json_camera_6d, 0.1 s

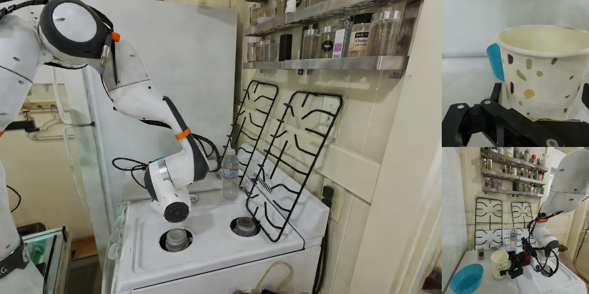R -201 110 936, -24 -19 95, 97 -6 23, 87. Camera 508, 2 -94 -34
{"arm": {"position": [-0.201, 0.110, 0.936], "rotation": [-0.014, -0.979, -0.204, 0.970, -0.063, 0.234], "gripper": 0.087}}

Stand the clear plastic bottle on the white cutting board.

{"arm": {"position": [-0.191, 0.117, 0.884], "rotation": [-0.016, -0.981, -0.195, 0.968, -0.064, 0.244], "gripper": 0.087}}
